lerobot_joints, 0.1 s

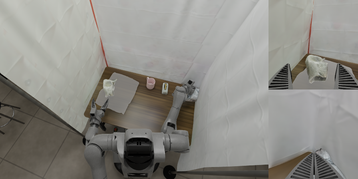R joints -58 5 19 -112 10 -68 -45, 568 -537 118, 46 -66 -60, -73 -66 18, 0. L joints 127 -9 -22 -145 -15 13 -22, 404 311 191, 98 -5 -21, -3 -99 11, 119. Camera -136 22 1375, 48 0 -88, 1 -100 0
{"right_j1.pos": -57.8, "right_j2.pos": 4.8, "right_j3.pos": 18.7, "right_j4.pos": -111.9, "right_j5.pos": 10.2, "right_j6.pos": -68.3, "right_j7.pos": -44.8, "right_grip.pos": 0, "left_j1.pos": 126.8, "left_j2.pos": -8.5, "left_j3.pos": -21.7, "left_j4.pos": -145.4, "left_j5.pos": -14.8, "left_j6.pos": 13.0, "left_j7.pos": -21.7, "left_grip.pos": 99}

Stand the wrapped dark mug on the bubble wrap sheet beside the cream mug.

{"right_j1.pos": -59.0, "right_j2.pos": 5.4, "right_j3.pos": 18.1, "right_j4.pos": -113.2, "right_j5.pos": 10.1, "right_j6.pos": -68.8, "right_j7.pos": -45.3, "right_grip.pos": 0, "left_j1.pos": 126.8, "left_j2.pos": -8.5, "left_j3.pos": -21.7, "left_j4.pos": -145.4, "left_j5.pos": -14.8, "left_j6.pos": 13.0, "left_j7.pos": -21.7, "left_grip.pos": 100}
